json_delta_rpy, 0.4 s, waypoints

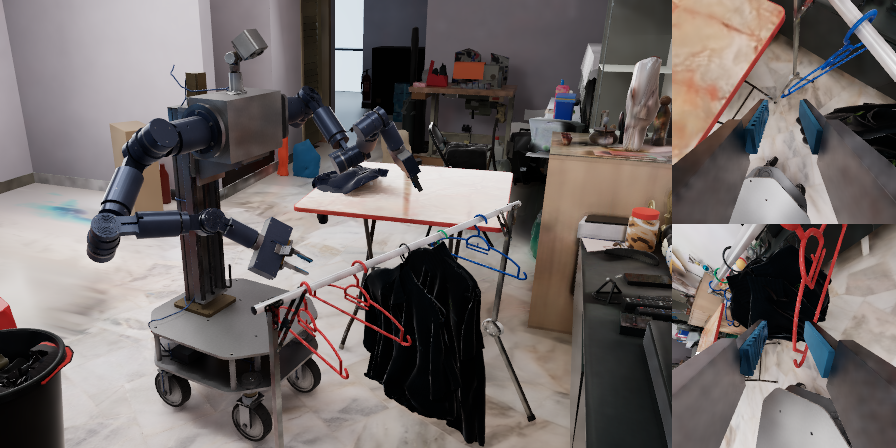R 511 -259 366, 59 59 -55, 11 -73 -67, 35. L 611 324 475, 31 40 -86, 70 -71 -8, 30. Base. Head 17 54. Camera 1381 -1580 1073, -47 81 -34, 86 50 0

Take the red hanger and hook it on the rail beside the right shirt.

{"right": {"position": {"x": 0.4, "y": -1.6, "z": 1.4}, "rotation": {"roll": 0.0, "pitch": 0.1, "yaw": -0.1}, "grip": 0.37}, "left": {"position": {"x": 0.0, "y": -0.1, "z": 0.0}}, "head": {"pan": -0.1, "tilt": -0.1}}
